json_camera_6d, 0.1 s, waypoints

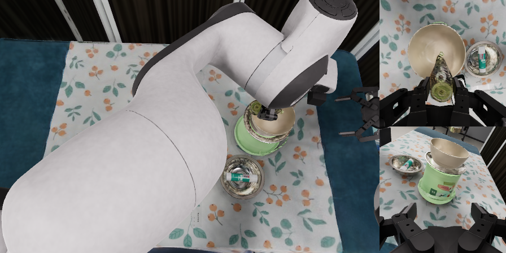R 419 -27 748, -89 11 44, -9 -99 6, 85. L 184 -50 661, -2 35 94, -21 91 -35, 35. Camera 834, 1 -36 -93
{"right": {"position": [0.419, -0.027, 0.748], "rotation": [-0.446, -0.016, -0.895, -0.088, -0.994, 0.062], "gripper": 0.085}, "left": {"position": [0.184, -0.050, 0.661], "rotation": [0.977, 0.204, -0.059, -0.211, 0.913, -0.348], "gripper": 0.035}}

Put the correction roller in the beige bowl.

{"right": {"position": [0.419, -0.027, 0.748], "rotation": [-0.440, -0.014, -0.898, -0.090, -0.994, 0.060], "gripper": 0.085}, "left": {"position": [0.217, -0.047, 0.673], "rotation": [0.977, 0.203, -0.062, -0.212, 0.911, -0.355], "gripper": 0.000}}
